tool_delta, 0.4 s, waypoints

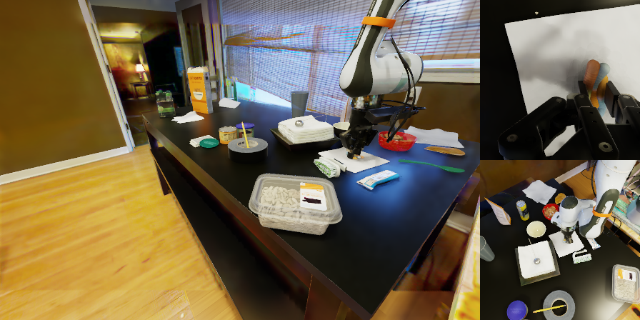R 395 313 629, 1 100 0, -97 1 -25, 22. Camera 330, -2 45 89, 100 5 0

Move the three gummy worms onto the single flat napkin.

R500498501499499500478
